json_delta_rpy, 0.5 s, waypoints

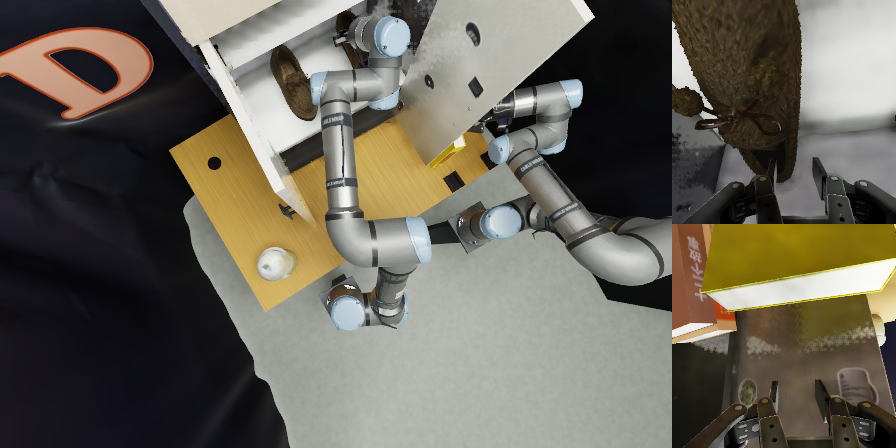R 389 -285 356, 45 78 -43, -87 50 0, 42. L 750 -116 419, 67 -3 -74, 10 99 6, 41. Camera 204 233 1288, 7 -4 -100, -50 -87 0

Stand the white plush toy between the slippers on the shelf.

{"right": {"position": {"x": 0.1, "y": -0.2, "z": -0.7}, "rotation": {"roll": 0.1, "pitch": -0.1, "yaw": 0.1}}, "left": {"position": {"x": -10.3, "y": 0.4, "z": 19.4}, "rotation": {"roll": 0.1, "pitch": 0.1, "yaw": 0.0}, "grip": 0.48}}
